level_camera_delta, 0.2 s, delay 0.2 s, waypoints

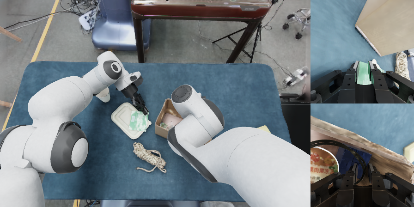R 228 776 200, 43 90 -11, 90 -43 0, 21. L -41 843 312, 56 56 -61, -5 -72 -70, 18. Camera 870, 1 92 39, 100 -1 0

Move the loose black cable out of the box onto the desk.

R499501498500500500479 L499502499500501500482
